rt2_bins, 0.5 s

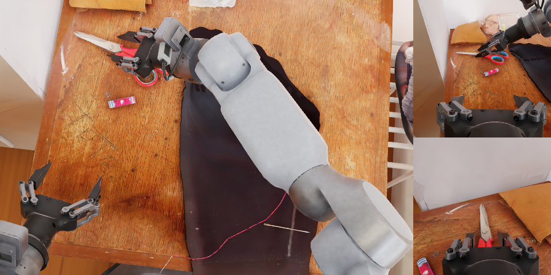R 546 184 12, 26 75 -61, 94 -33 0, 42. L 283 199 100, 78 -14 -61, -15 -99 3, 90. Camera 137 -43 1118, 22 3 -97, 13 -99 0

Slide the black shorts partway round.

0 128 127 143 128 128 128 132 128 128 128 128 128 128 0
